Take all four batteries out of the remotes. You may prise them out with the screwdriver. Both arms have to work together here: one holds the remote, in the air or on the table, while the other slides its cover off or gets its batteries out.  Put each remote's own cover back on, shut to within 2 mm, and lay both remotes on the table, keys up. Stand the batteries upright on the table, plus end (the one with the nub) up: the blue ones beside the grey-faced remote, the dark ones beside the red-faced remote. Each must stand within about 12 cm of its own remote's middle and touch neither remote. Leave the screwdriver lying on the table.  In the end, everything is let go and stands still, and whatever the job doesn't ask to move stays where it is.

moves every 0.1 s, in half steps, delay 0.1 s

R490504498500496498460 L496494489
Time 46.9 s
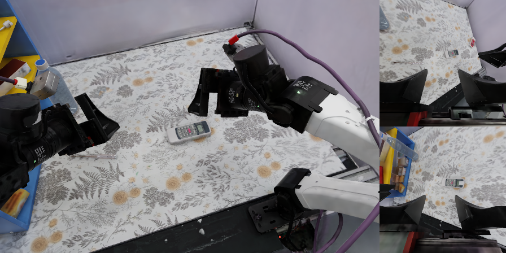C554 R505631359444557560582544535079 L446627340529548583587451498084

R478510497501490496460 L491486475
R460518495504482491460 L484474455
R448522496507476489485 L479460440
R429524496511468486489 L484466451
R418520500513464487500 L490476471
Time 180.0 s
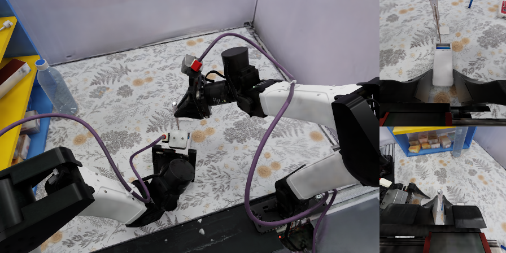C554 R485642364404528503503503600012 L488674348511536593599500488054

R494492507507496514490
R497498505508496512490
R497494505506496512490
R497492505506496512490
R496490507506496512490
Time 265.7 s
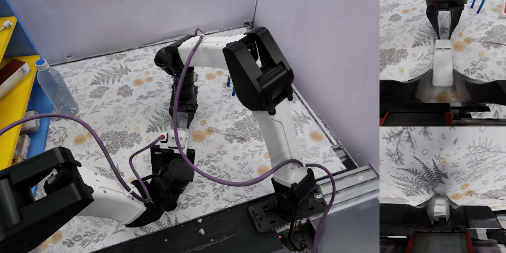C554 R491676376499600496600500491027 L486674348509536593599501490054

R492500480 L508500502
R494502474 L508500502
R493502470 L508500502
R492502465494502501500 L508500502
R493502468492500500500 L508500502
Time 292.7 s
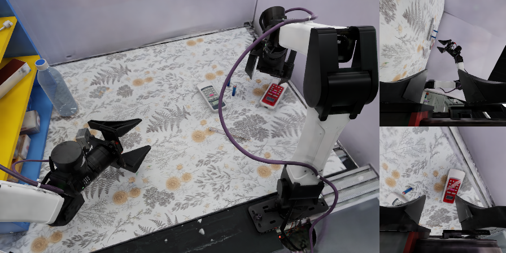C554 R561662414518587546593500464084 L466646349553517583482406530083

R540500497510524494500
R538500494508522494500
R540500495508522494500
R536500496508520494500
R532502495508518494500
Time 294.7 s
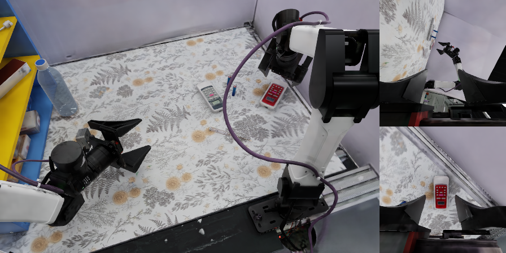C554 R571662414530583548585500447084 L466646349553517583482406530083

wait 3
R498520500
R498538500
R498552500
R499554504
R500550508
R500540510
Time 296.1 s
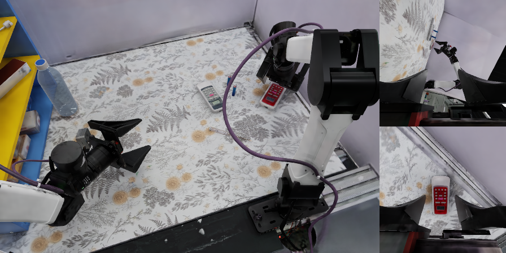C554 R571670413530582549585501447084 L466646349553517583482406530083

R500542500
R500534500
R500528502
R500524500
R500522500
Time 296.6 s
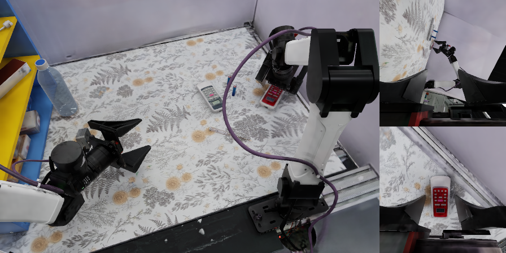C554 R571673414530582549585501447084 L466646349553517583482406530083

R500522500494498501500
R498522498494498501500
R498520498494498501500
R500510500
hold
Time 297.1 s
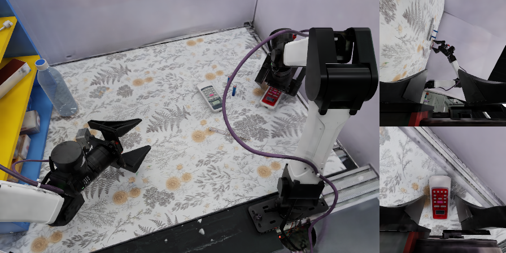C554 R571676413530583547585499447084 L466646349553517583482406530083

R499498504
R499496504
R499496504
R499498504
R499496504
R499496504
R499496504
R499496504
R499496504
R500496502502500500460
R500498502502500500460
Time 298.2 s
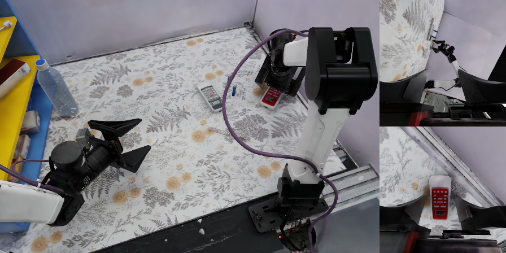C554 R570676413529583547585499448074 L466646349553517583482406530083

R500498502502500500467
R502498502500500500486
R502498502500500500486
R502498502500500500486
hold
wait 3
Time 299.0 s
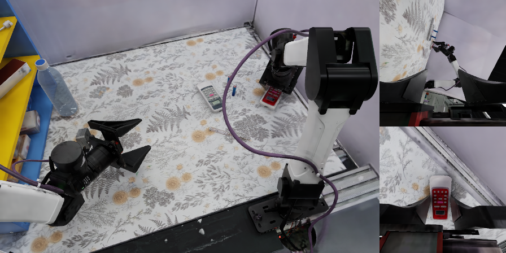C554 R571676414529583547585500448055 L466646349553517583482406530083

hold
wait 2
R498492498
R498484498 L502500502
R500470498
R500458500
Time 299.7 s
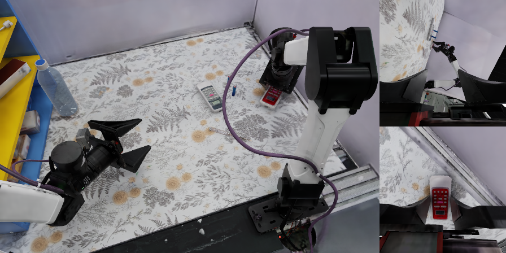C554 R571675413529584546585499448055 L466646349553517583482406530083

R498440498 L501500504
R497424495 L503500505
R488406481 L503500505
R478394470506500499490 L505500505
R470392460 L503500505
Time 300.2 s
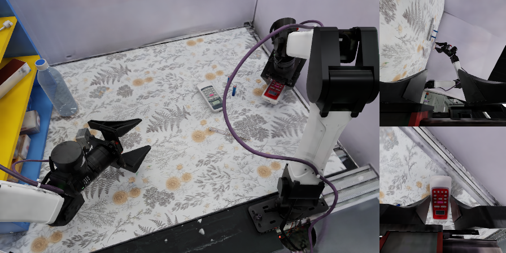C554 R570663412529584546585499448055 L466646349553517583482406531083

R451406452505500507490 L503498507
R436424446505500513490 L503498507
R440446449503502515490 L505498507
R430466449504502526490 L505498507
R420484447505502534490 L505496507
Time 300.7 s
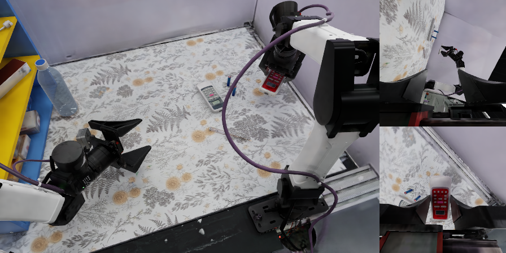C554 R562651406524584549586505450055 L466647350553518583483407531083

R425496452505502534490 L503494505
R416504446504500538490 L503496505
R410506447505498542490 L503496503
R418508453506498538490 L503496503
R412502455509498541490 L503496503
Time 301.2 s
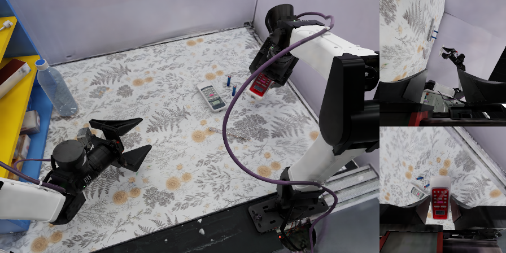C554 R550651398507586551584523451055 L466647350553517583483406531083

R406498462513500544490 L503498503
R415498468511500541490
R410496465511500543490
R407494467512500546490 L502502502
R417496469511500541490
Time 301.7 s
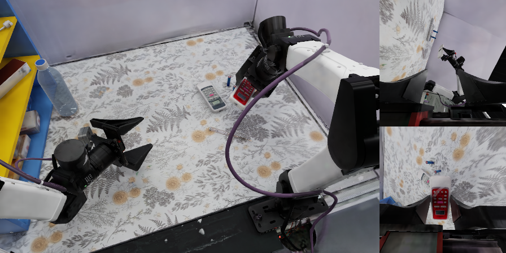C554 R535651391487583555577543453055 L467646351553517583482406530083

R411494465511498543490
R407492468512498546490
R416494471511498541490 L502498500
R411492465511498543490
R409488467512500548490
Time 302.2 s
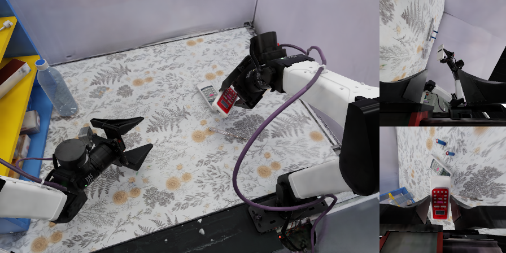C554 R521651384469576557568560457055 L467646351553517583482406530083

R418488471513500544490 L502498500
R413486468512500546490 L502500502
R410482471514500548490
R425482477511500541490
R422480474511500543490 L502502500
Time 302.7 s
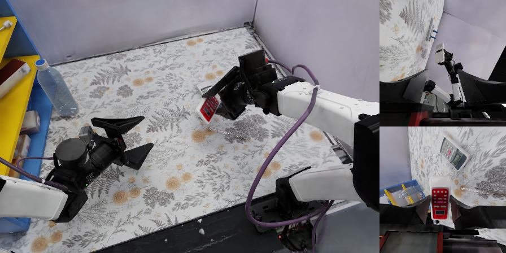C554 R507652377453566559555574460055 L467646351553517583482406530083

R422476474512500546490
R415478468514500548490 L504500501
R415478466513500550490
R423472476516504549490 L503500503
R430470484514506546490
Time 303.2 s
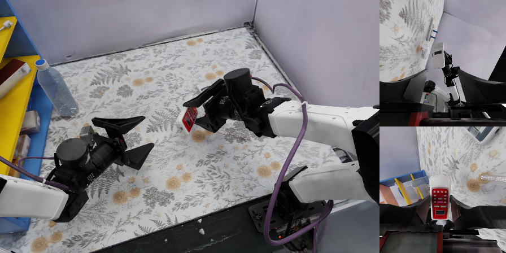C554 R493652370438552559539585465055 L468646351553517583482406530083

R434472483513508544490 L502502502
R438470482513506544490 L502500502
R459470491512508536490 L516498510
R480472499510508529490 L529500517
R493470505510508521490 L536500521
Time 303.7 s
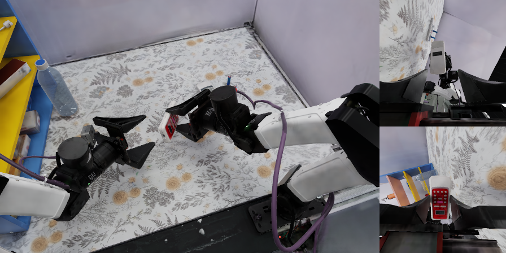C554 R484652367431542559527591467055 L470646353553516583482406530083

R499476504507508516490 L532502522
R502486498504506511490 L522504519
R503492497502504509490 L511508513
R503494495503502507490 L508510508
R500492498503502507490 L508510508
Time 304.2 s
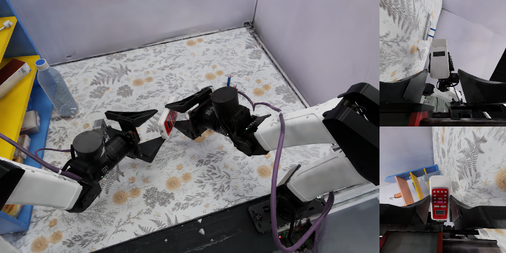C554 R484650368432537563521592468055 L475645356554515583482406529083

R498490498 L512508509
R498490500 L514510509
R498494500 L514512509
L509514506494500501500
L503514505494500501500
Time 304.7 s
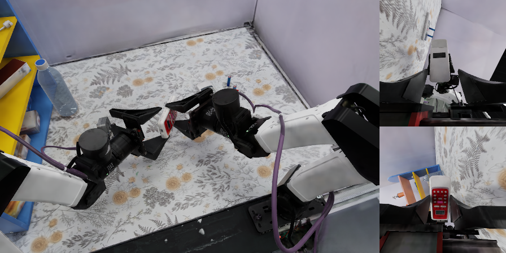C554 R484649368431535564518593469055 L478645358554514583481406528083

L500514502494500501500
L498512500
L498512500
L498512500
L498510500
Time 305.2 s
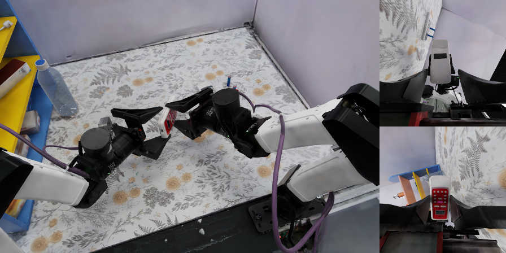C554 R484649368431534564518593469055 L478645358554515583481406529083

L498508500
L500504500
hold
hold
hold
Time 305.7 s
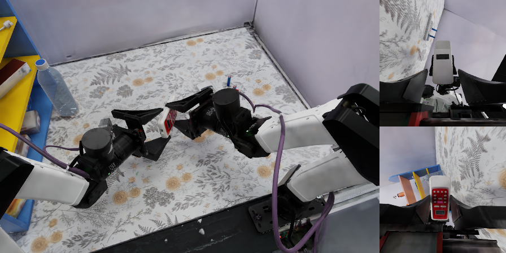C554 R484649368431534564518593469055 L478647358553517583482407531083

hold
hold
L500498500502500500460
L500498500502500500460
L500498500502500500467
L500498500502500500486
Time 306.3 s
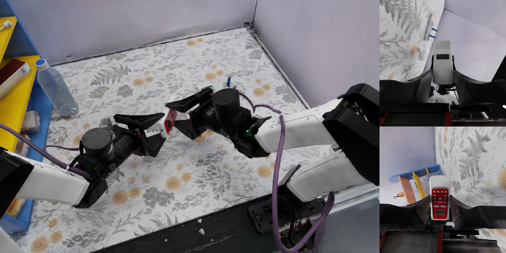C554 R484649368431534564518593469055 L478647358554517583482407531055

L500498500502500500486
L500498500502500500486
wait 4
R500502500500500498521
R500502500500500498521
R500502500500500498519
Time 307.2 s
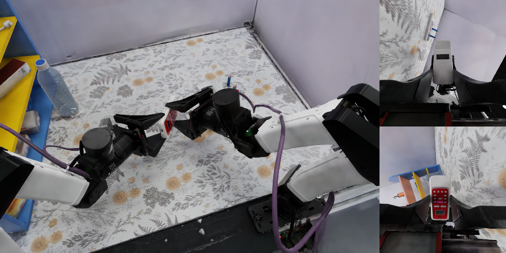C554 R484649368431535564518593469074 L478647358553518583482407531055

L500494500
L500494500
L500494500
L500494500
L500494500
L500494500
L500494500
L500494500
L500494500
L500496500
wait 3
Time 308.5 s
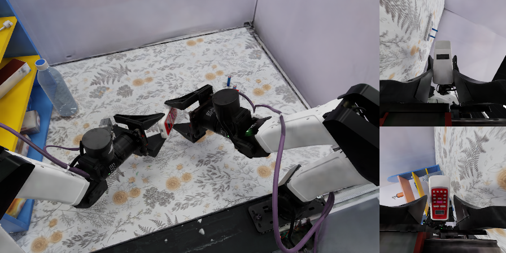C554 R484649368431535564519593469075 L478647358554517583482406531055

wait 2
R513496499
R524492495
R547488492
R564490488
R586504485495496497500 L503506497503502515490
R590512475493494494500 L506518493505502532490
R587522469490492491500 L508524492510504545490
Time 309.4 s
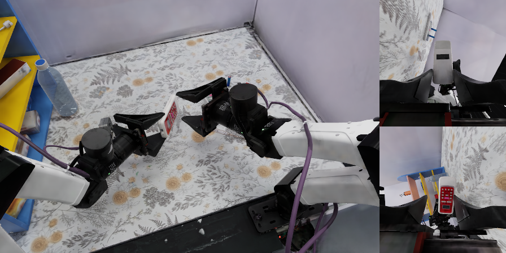C554 R495640369433528569514596474075 L478647358553518583486405529055

R581530461486488491500 L508526492513504552490
R545544465483480478460 L510530494514504556490
R513560468479472465460 L508534494511502560490
R484564470479464456460 L506536493511502560490
R478548481482464455476 L503534495512500562490
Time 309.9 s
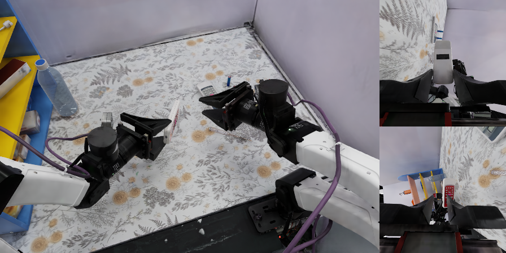C554 R505643367433540562529591472027 L481651355550526582519404519055

R477532484489464457480 L501536494512500562490
R479528485491464457490 L499538496512500562490
R480530481491464457500 L497536495512500562490
R484530482490466455500 L495534497512500562490
R486532482490468455500 L495530497512500562490
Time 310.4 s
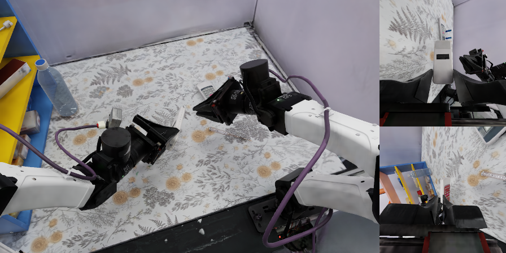C554 R500645367435558549554581476013 L483656353544534583547413510055

R489534485490470455500 L495528495515500561490
R492536488492472453500 L495528495515500561490
R496536489491472451500 L493530494514498563490
R496534491491472451500 L493532496512498562490
R498532491493474451500 L490536498512498564490
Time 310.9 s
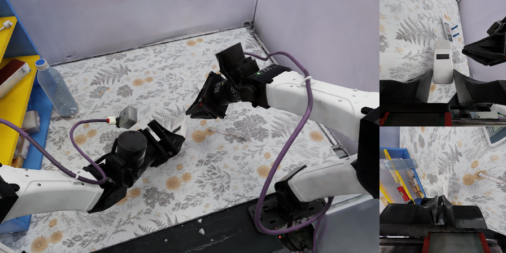C554 R495648367445576535578562488013 L486658351535536586574433498055

R500534490493474451500 L488544497512498564490
R503536488491474451500 L487554495509496568490
R504534491491474451500 L485556493509496568490
R506532491491476451500 L485552494509496568490
R507532489491476449500 L485546494512496566490
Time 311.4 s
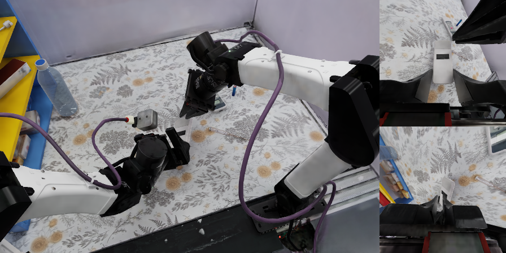C554 R491651368462588527592539502013 L488662350526538589592461490055

R509530488491474449500 L482544496511496568490
R509530490491474449500 L483544494513496569490
R512530491490476446500 L483544494513496569490
R515530489490476446500 L480548498508494553490
R515528489490476446500 L477548501504492536490
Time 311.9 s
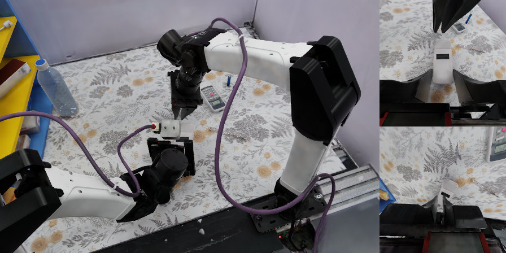C554 R487653369482596521597515518013 L489669348516538591599493485055

R524546487491484457500 L479544503503492521490
R530558486493492470500 L483538504503492513490
R534564485492498480500 L485534503502494509490
R532554487493500484500 L483528502501492506490
R525554491494502488500 L484522500501494506490
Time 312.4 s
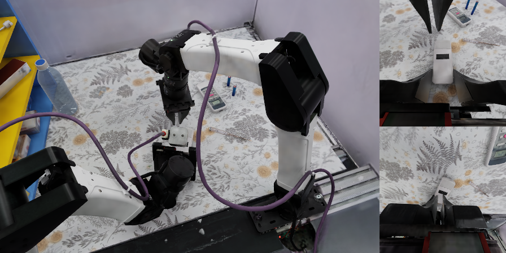C554 R487659367491598519597504524013 L489672349515537592599497485055

R520552494494502490500 L482520498498494508490
R518556492494502490500 L480522498498494508490
R520554492494502490500 L478526497498494510490
R518550492494502490500 L481526496498494510490
R519546490494502490500 L481524496496494509490
